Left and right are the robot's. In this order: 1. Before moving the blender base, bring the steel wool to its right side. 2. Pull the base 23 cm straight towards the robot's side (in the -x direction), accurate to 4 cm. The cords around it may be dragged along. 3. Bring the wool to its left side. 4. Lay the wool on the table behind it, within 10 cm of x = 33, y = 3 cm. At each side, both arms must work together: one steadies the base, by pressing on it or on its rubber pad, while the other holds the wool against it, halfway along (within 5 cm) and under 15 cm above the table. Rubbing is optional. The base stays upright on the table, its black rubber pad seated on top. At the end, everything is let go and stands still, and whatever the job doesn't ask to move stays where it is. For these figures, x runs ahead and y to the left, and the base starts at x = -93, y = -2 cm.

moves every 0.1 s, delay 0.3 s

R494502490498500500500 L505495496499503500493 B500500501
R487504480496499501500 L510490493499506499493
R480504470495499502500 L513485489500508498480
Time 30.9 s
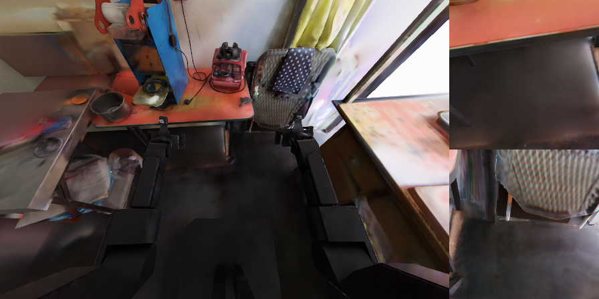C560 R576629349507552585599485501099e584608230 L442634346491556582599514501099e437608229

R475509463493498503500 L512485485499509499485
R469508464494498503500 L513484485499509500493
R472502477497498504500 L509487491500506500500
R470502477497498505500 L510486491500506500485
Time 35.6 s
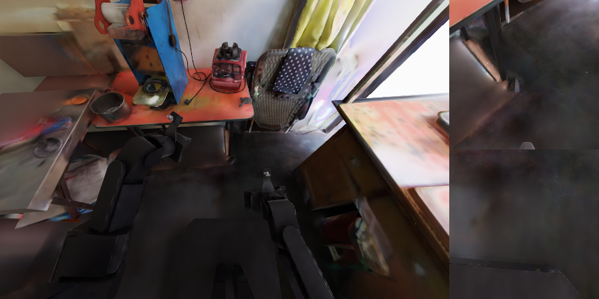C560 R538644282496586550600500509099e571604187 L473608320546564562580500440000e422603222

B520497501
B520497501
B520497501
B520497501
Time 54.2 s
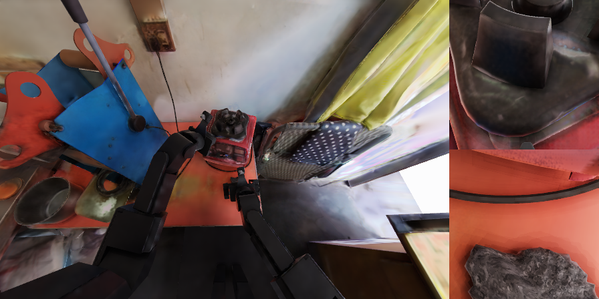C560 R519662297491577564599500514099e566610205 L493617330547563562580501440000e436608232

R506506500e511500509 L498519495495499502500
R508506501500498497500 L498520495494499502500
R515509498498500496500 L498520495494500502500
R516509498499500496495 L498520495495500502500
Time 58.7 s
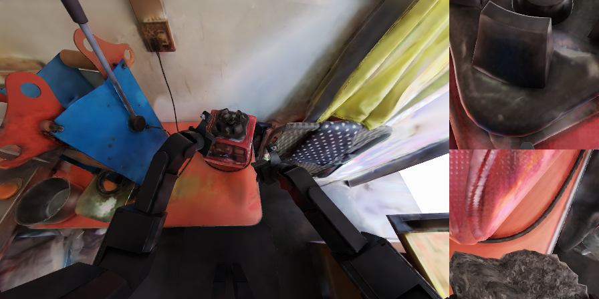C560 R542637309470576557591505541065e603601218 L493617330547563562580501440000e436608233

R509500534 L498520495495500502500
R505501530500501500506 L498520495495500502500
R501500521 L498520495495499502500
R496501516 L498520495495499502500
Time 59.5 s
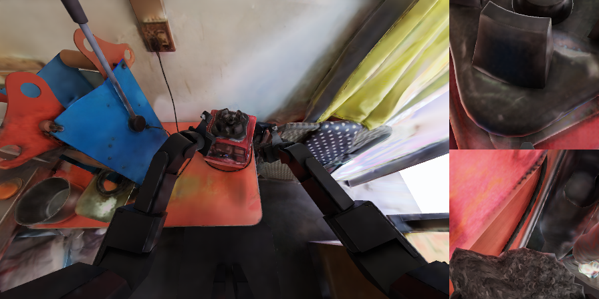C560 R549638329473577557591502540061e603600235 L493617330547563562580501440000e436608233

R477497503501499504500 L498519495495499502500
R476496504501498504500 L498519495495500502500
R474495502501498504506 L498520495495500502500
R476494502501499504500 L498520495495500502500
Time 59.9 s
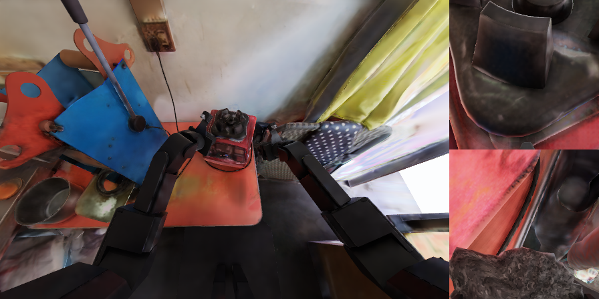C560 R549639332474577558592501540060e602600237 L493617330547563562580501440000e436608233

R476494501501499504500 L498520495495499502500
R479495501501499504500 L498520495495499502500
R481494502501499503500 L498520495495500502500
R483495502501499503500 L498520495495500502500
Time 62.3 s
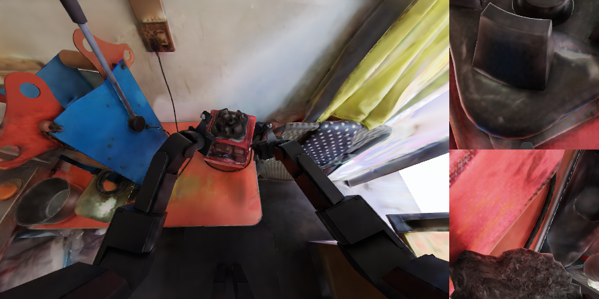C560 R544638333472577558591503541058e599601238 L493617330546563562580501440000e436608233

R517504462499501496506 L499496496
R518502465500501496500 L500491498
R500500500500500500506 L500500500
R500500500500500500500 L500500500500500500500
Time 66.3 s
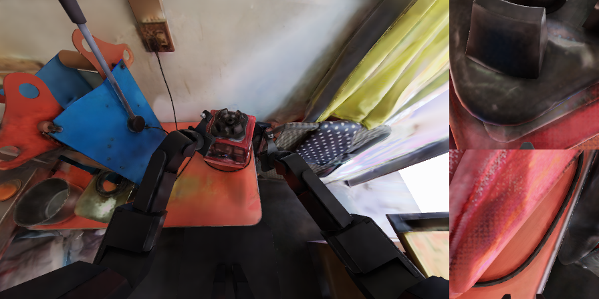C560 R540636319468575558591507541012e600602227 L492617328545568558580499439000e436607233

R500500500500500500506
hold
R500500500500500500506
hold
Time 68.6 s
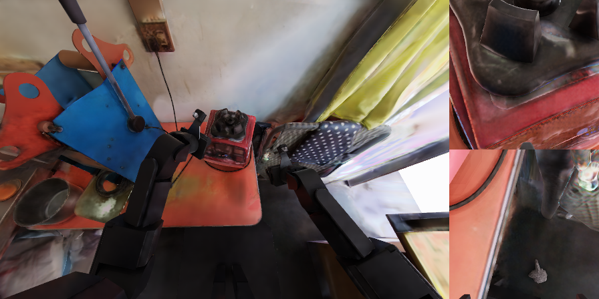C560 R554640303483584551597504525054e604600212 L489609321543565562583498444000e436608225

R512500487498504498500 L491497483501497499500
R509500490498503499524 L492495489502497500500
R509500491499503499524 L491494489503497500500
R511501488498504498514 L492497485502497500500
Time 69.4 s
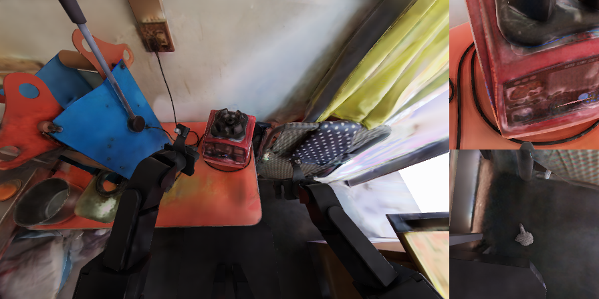C560 R565642290494590544599501513098e607596202 L480606309537560571589499455000e435607207

R507500493499503499500 L496498491501499500500
R506500494 L495497492
R504500495499501500500 L496499493500499500500
R503500497 L497499496
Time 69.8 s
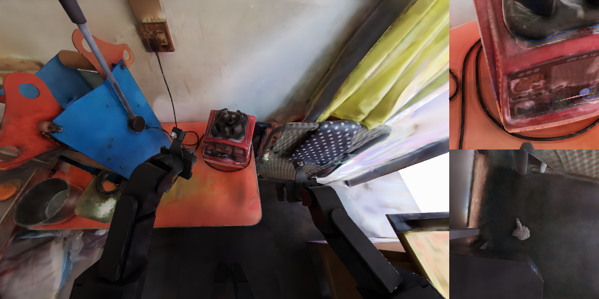C560 R567642287496590543599500510098e607595200 L478605307536558573590499457000e435606203

R501498501 L500499497
R501498501 L500499497
R500498501 L500499497
L500500498
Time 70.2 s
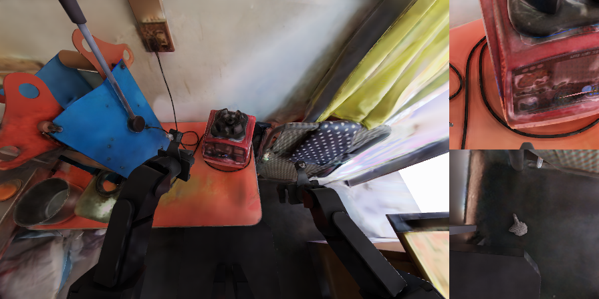C560 R568643286497591542600499509098e608595198 L477605305535558574591499458000e434606201

hold
hold
hold
B495499500
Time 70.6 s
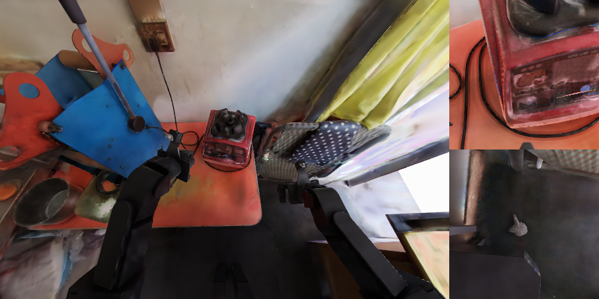C560 R568642286497591542600499509098e608595198 L477604305535558574591499458000e434605201

B490499500
B485499500
B481499500
B480499500
B479499500
B480499500
B480499500
B480499500
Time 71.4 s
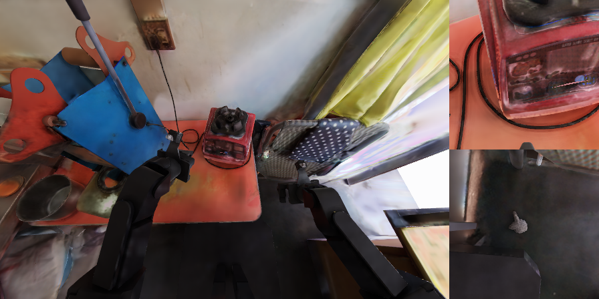C560 R568642286497591542600499509098e608595198 L477604305535558574591499458000e434605201

B479499500
B479499500
B479499500
B479499500
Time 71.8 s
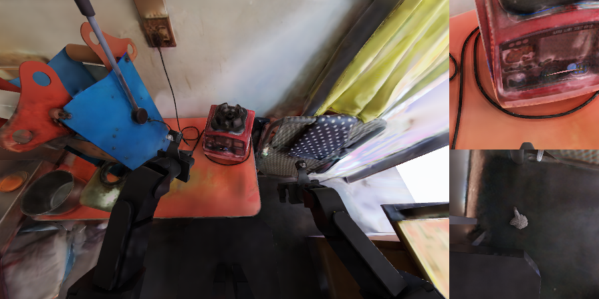C560 R568642286497591542600499509098e608595198 L477604305535558574591499458000e434605201

B480499500
B480499500
B480499500
B480499500
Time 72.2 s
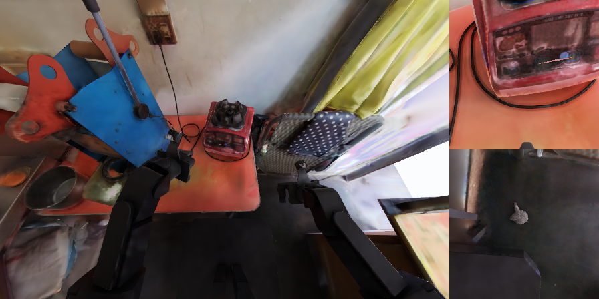C560 R568642286497591542600499509098e608595198 L477604305535558574591499458000e434605201

B479499500
B479499500
B479499500
B479499500
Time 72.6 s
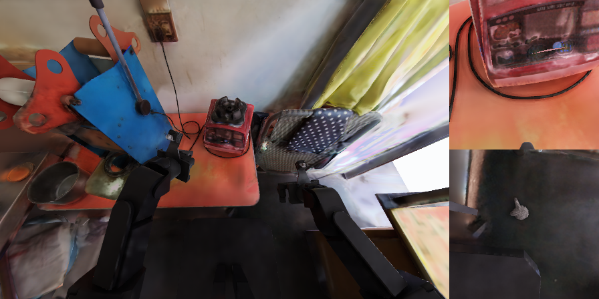C560 R568642286497591542600499509098e608595198 L477604305535558574591499458000e434605201

B479499500
B480499500
B480499500
B480499500
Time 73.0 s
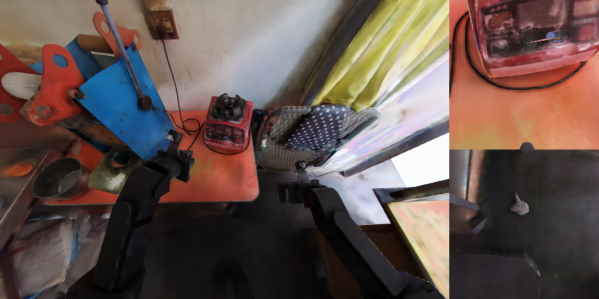C560 R568642286497591542600499509098e608595198 L477604305535558574591499458000e434605201

B480499500
B479499500
B479499500
B479499500
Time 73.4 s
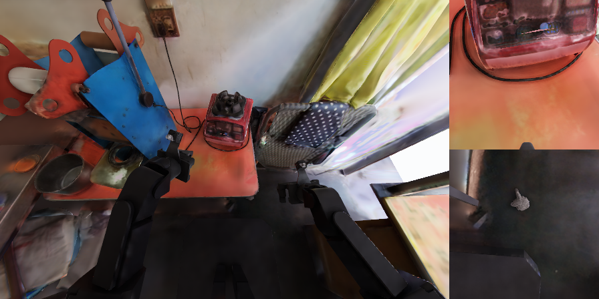C560 R568642286497591542600499509098e608595198 L477604305535558574591499458000e434605201

B479499500
B479499500
B480499500
B480499500
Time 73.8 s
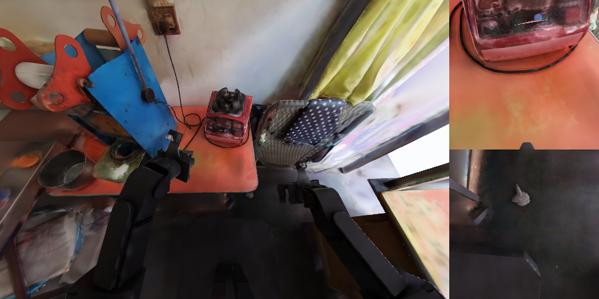C560 R568642286497591542600499509098e608595198 L477604305535558574591499458000e434605201

B480499500
B480499500
B479499500
B479499500
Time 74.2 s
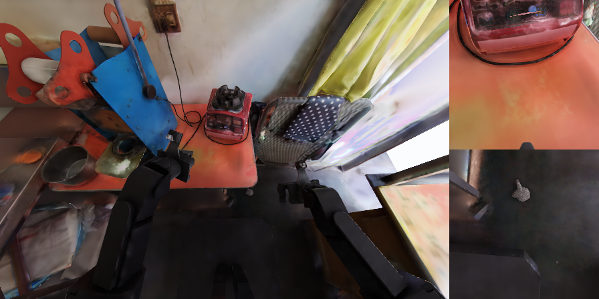C560 R568642286497591542600499509098e608595198 L477604305535558574591499458000e434605201

B479499500
B479499500
B479499500
B485499500
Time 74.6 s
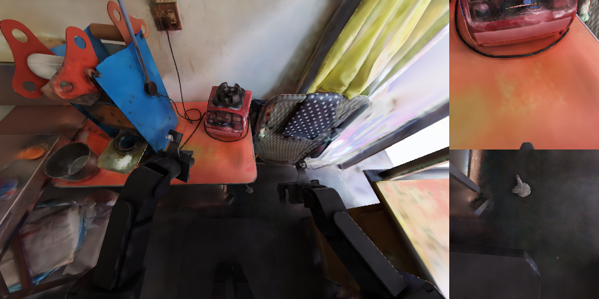C560 R568642286497591542600499509098e608595198 L477604305535558574591499458000e434605201

B490499500
B494499500
hold
hold
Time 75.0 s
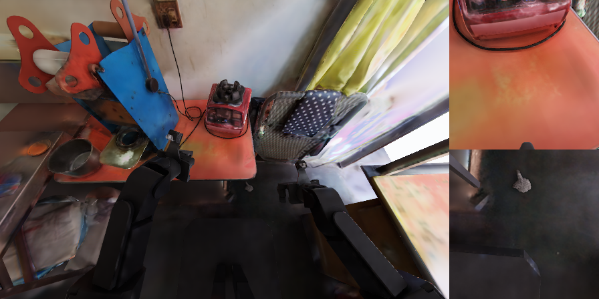C560 R568642286497591542600499509099e608595198 L477604305535558574591499458000e434605201

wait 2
R502501507501501500500 L499498496502500499500
R503501513502502500500 L498496492
R506502524503504499500 L496495483502500499500
R508504534503505500500 L495491481505501498500
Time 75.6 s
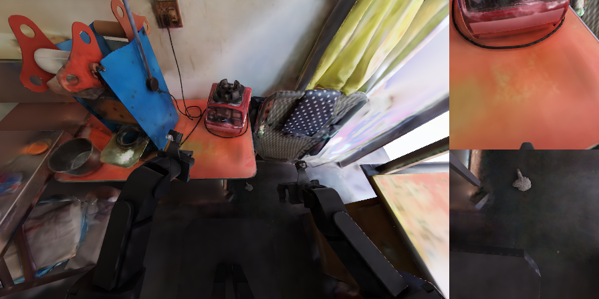C560 R568642286497591542600499509099e608595199 L477604305535557574591499458000e434605200

R506504540504506500500 L495491477505501498500
R503505537504506501500 L494491478504501498500
R500506535503506502500 L495489478505501497500
R502506535503506501500 L495489479505501497500
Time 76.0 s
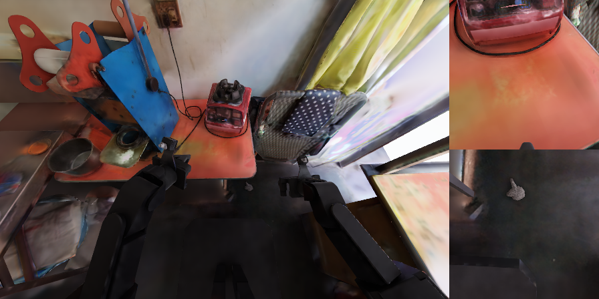C560 R572642293500589545600498505099e607596203 L476602299536552577591500458000e432602192

R502505535504506501500 L495492479503501498500
R499505529503505502500 L496493483503500498500
R499505523501504502500 L497494487503500498500
R497504515501503502500 L498497492
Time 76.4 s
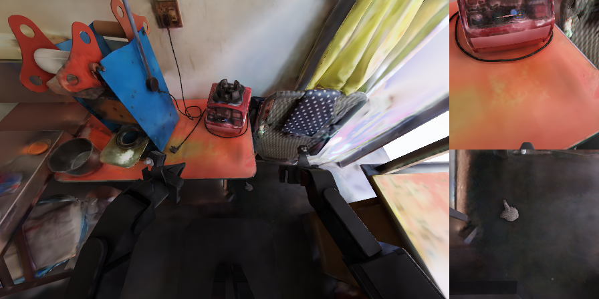C560 R574643305503587549600498499099e605599211 L474598291539545580590500456000e429596181

R496503515501502502500 L498497494501501499500
R495503514501502502500 L498495494
R495502517501503501500 L498498492501500500500e503494489
R494501515501502502500 L499497493e505495489
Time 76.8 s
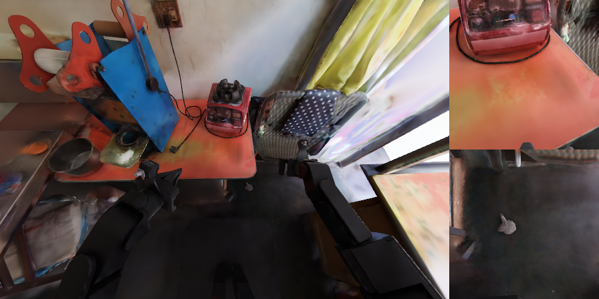C560 R576645312505586551600498495099e603601216 L473596286540541582590500456000e428592175

R494501514502502502500 L498498494501499499500
R496502513 L499496495
R494502514 L499498495501500498500
R494501513 L500498497
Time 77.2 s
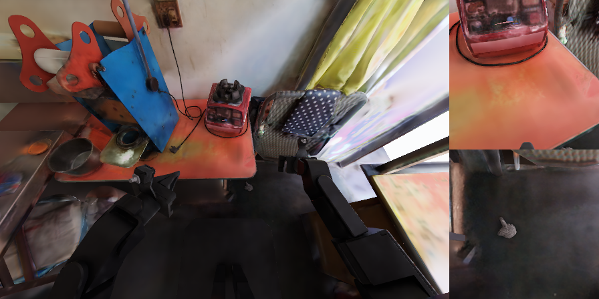C560 R577645315505585552600498493099e602601218 L472595284541539582589501455000e427589172

R493500510 L500500498
R492501506
R492501506
R492501506
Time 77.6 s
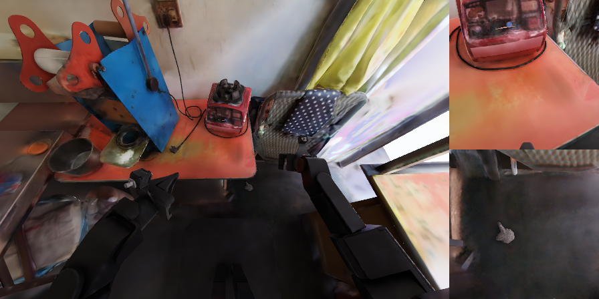C560 R578645317506585553600498491099e601602220 L472594282542537583589500455000e427588170

R492501506
R494500505
R498500503
hold
hold
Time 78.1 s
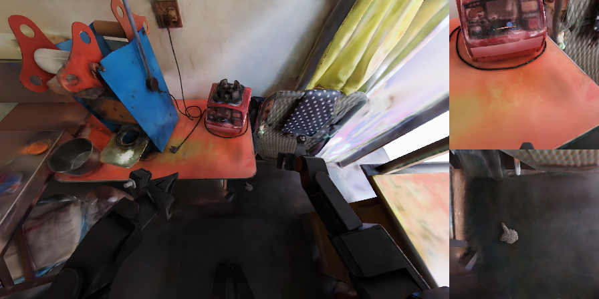C560 R576646318505585553600499491099e600602221 L472594282542537583589500455000e427588170

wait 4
R500507500e499508500 L500507500e501507499
R500513500e499515500 L500514500e501514499
R500520500e499521500 L500521500e501521499
R500526500e500526500 L500527500e500526500
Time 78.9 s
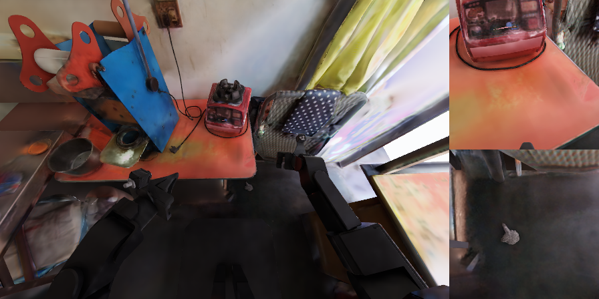C560 R576646319505585553600500491099e600603221 L472594282542537583589500455000e427588170

R500530500e500531500 L500531500e500530500
R500534500e500534500 L500535500e500534500
R500538499e500538500 L499540500e500538500
R501539499e502542500 L499543500e500543501
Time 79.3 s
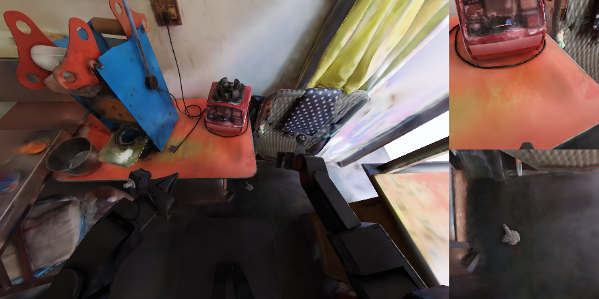C560 R576646319505585553600500491099e599603221 L472594282542537583589500455000e427588169

R501539498e503545500 L498546500e499547502
R502539498e505548500 L498546500e497551503
R501539498e506552501 L499546500e496555503
R501539497e507555501 L499546500e496559504
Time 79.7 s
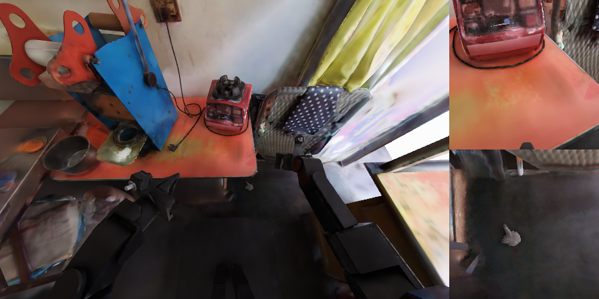C560 R575649319505584553600500491099e598603221 L472595282543535583589500454000e428588169

R501539497e508558501 L499546499e495563504
R501539498e510562501 L499546499e494567505
R502533497e511558501 L499540499e493564505
R501526497e512555501 L500532499e493561506
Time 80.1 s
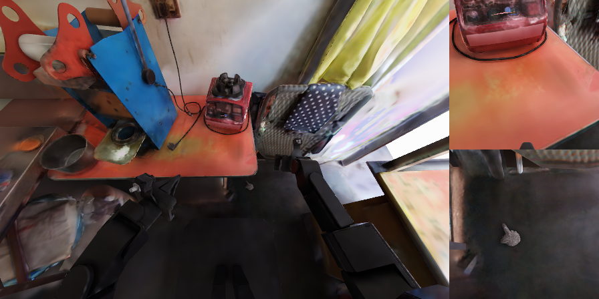C560 R576653320505584553600500491099e597604221 L472599282542535584589500455000e429588168

R501527499e513559501 L500533500e492565506
R501524500e513555501 L501530500e492562506
R501528499e513559501 L500534500e492566506
R501525500e513557501 L501531500e492563506
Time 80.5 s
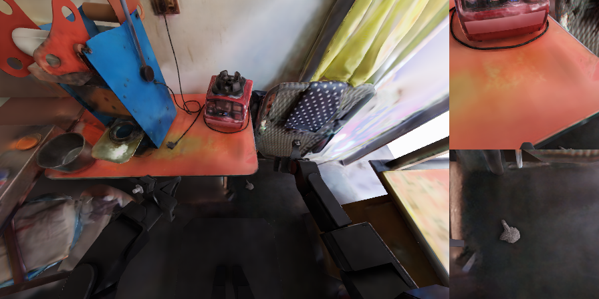C560 R576655319505585552600500491099e596604221 L471601282542537583589500455000e429587168

R501529499e513561501 L501535500e492567506
R501526499e513557501 L501532500e492564506
R501523498e513555501 L500529499e492561506
R500527499e513559501 L501533500e492565506
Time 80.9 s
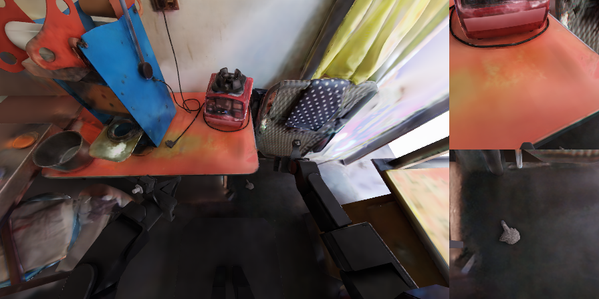C560 R576655319505585553600500491099e596604221 L472601282542536583589500455000e429587168

R500524500e513556501 L501530500e492562506
R500528499e513560501 L500534500e492566506
R500525500e513557501 L500531500e492563506
R500529499e513561501 L500535500e492567506
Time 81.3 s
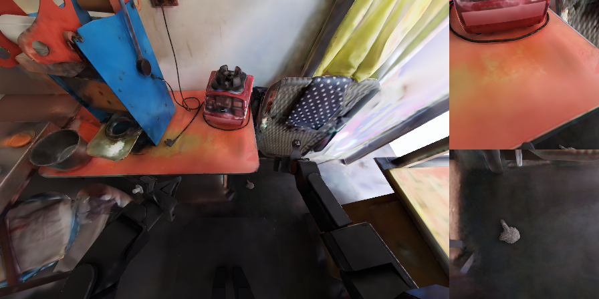C560 R576655319505585552600500491099e596604221 L472601282542536583589500455000e429587168

R500526499e513558501 L500532500e492564506
R500523498e513555501 L500529500e492561506
R500527499e513558501 L500533500e492565506
R500524500e513555501 L500530500e492562506
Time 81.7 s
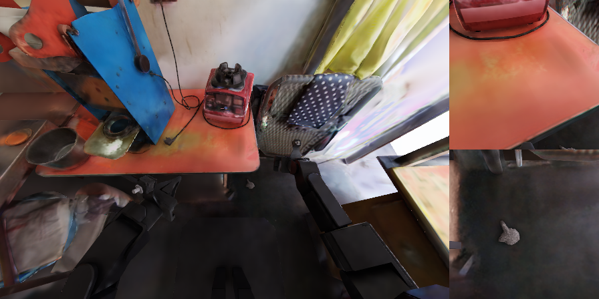C560 R576655319505585553600500491099e596604221 L472601282542536583589500455000e429587168

R500528499e513559501 L500534500e492566506
R500525500e513557501 L500531500e492563506
R500529499e513560501 L500534500e492567506
R500525499e513557501 L500531500e492564506
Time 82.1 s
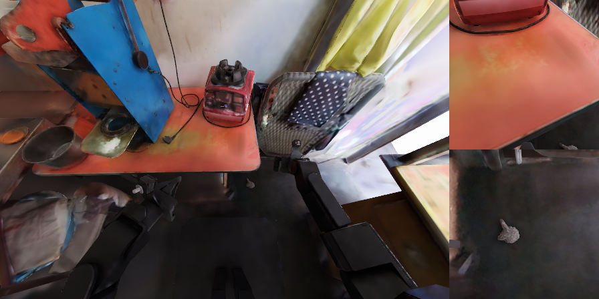C560 R576655319505585553600500491099e596604221 L472601282542536583589500455000e429587168

R501523498e513554501 L500529500e492561506
R500526499e513558501 L500532500e492565506
R500523500e513555501 L500530500e492562506
R500528499e513559501 L500534500e492566506
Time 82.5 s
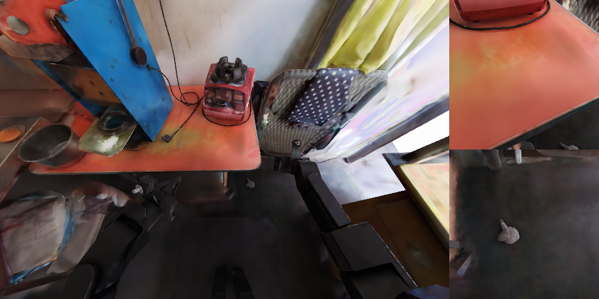C560 R576655319505585552600500491099e596604221 L472601282542536583589500455000e429587168

R500524500e513556501 L500531500e492563506
R500528499e513560501 L500534500e492567506
R500525500e513557501 L500531500e492564506
R500522499e513554501 L500529500e492561506
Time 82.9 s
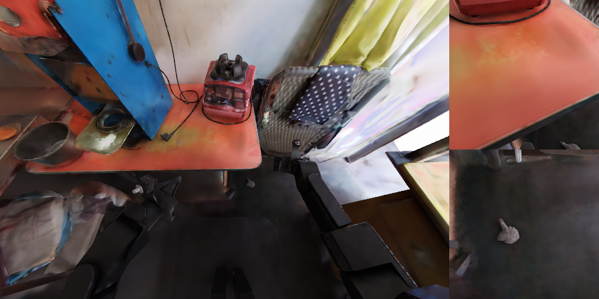C560 R576655319505585553600500491099e596604221 L472601282542536583589500455000e429587168

R500526499e513559501 L500533500e492565506
R500523500e513555501 L500530500e492562506
R500528500e513559501 L500534500e492566506
R500524500e513557501 L500530500e492563506
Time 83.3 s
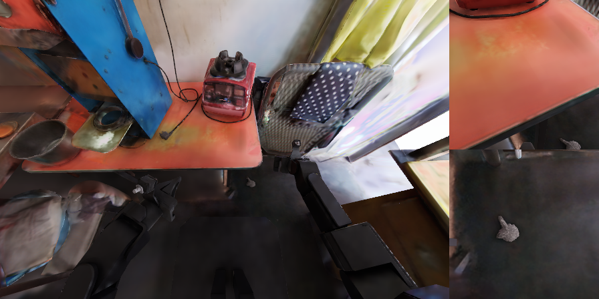C560 R576655319505585552600500491099e596604221 L472601282542536583589500455000e429587168

R500528499e513560501 L500534500e492567506
R500525500e513557501 L500531500e492564506
R500522499e513554501 L500529500e492561506
R500526499e513558501 L500532500e492565506
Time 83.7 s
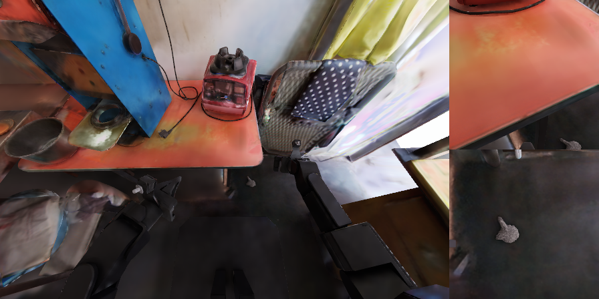C560 R576655319505585552600500491099e596604221 L472601282542536583589500455000e429587168

R500523500e513555501 L500530500e492562506
R500528499e513559501 L500534500e492566506
R500524500e513557501 L501531500e492563506
R500528499e513560501 L500534500e492567506
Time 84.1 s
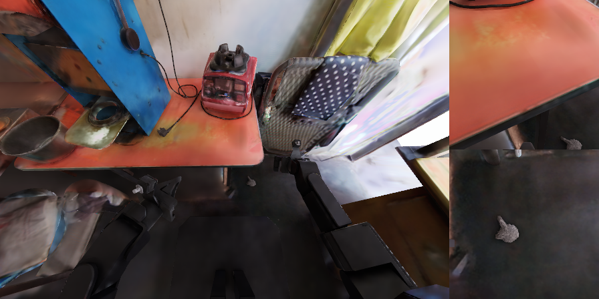C560 R576655319505585552600500491099e596604221 L472601282542536583589500455000e429587168

R500525500e513557501 L501531500e492564506
R500522499e513554501 L500529500e492561506
R500526499e513558501 L501532500e492565506
R500523500e513556501 L500530500e492562506
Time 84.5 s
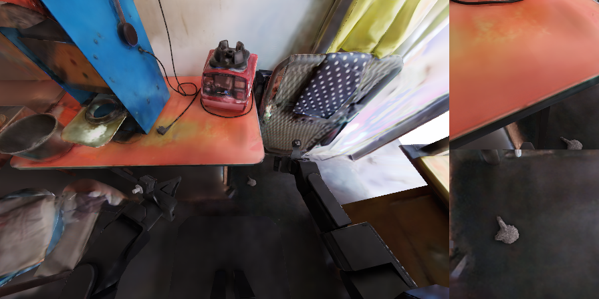C560 R576655319505585553600500491099e596604221 L472601282542536583589500455000e429587168

R500527500e513559501 L500534500e492566506
R500525500e513556501 L500531500e492563506
R500528499e513560501 L500534500e492567506
R500525499e513557501 L500531500e492564506
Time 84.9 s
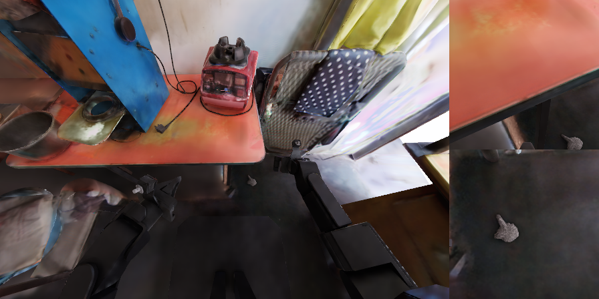C560 R576655319505585552600500491099e596604221 L472601282542536583589500455000e429587168

R500522499e513554501 L500529500e492561506
R500526499e513558501 L500532500e492565506
R500523500e513555501 L500530500e492562506
R501527500e513559501 L500534500e492566506
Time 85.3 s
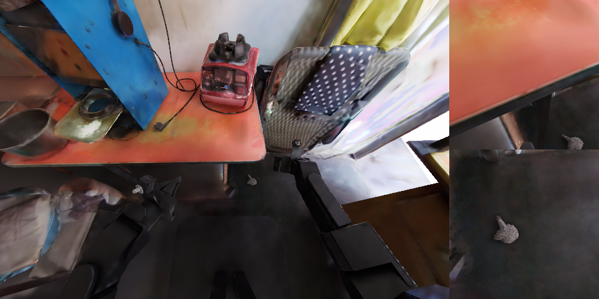C560 R576655319505585552600500491099e596604221 L472601282542536583589500455000e429587168

R500524500e513556501 L501531500e492563506
R500528499e513560501 L500534500e492567506
R500525500e513557501 L501531500e492564506
R500523499e513554501 L500529500e492561506
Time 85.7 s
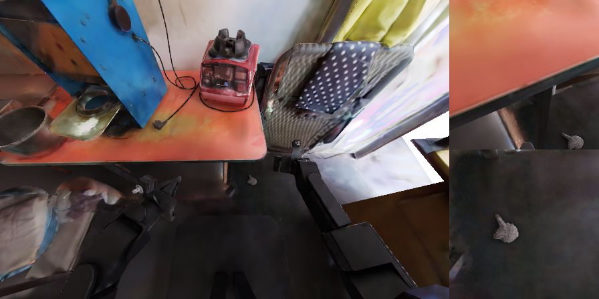C560 R576655319505585552600500491099e596604221 L472601282542536583589500455000e429587168

R500526499e513558501 L501532500e492565506
R500523500e513555501 L500530500e492562506
R500527499e513559501 L500534500e492566506
R500524500e513556501 L500531500e492563506
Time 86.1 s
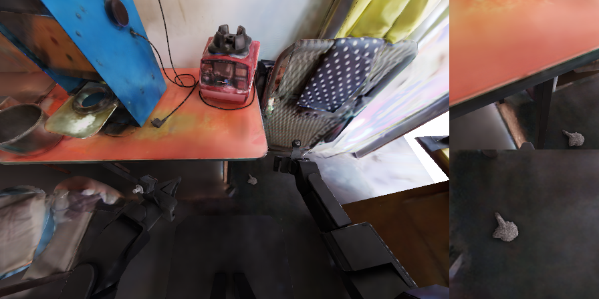C560 R576655319505585552600500491099e596604221 L472601282542537583589500455000e429587168

R500528499e513560501 L500534500e492567506
R500525499e513557501 L500531500e492564506
R500522499e513555501 L500529500e492561506
R500526499e513558501 L500532500e492565506
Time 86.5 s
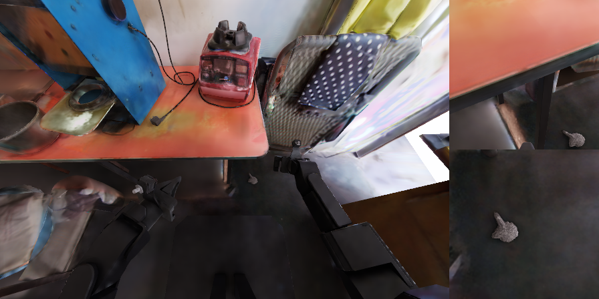C560 R576655319505585553600500491099e596604221 L472601282542536583589500455000e429587168

R500523500e513555501 L500530500e492562506
R500528499e513559501 L500534500e492566506
R500525500e513556501 L501531500e492563506
R500528499e513560501 L500535500e492567506
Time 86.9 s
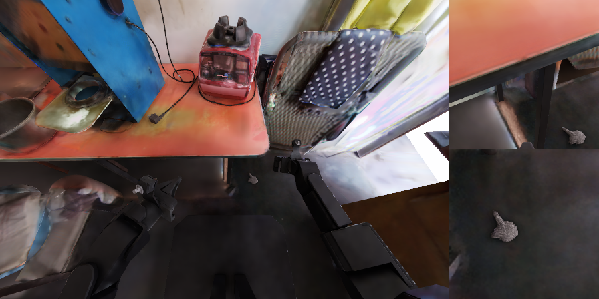C560 R576655319505585552600500491099e596604221 L472601282542536583589500455000e429587168

R500525499e513558501 L500531500e492564506
R500522499e513554501 L500529500e492561506
R500526499e513558501 L500532500e492565506
R500523500e513556501 L500530500e492562506
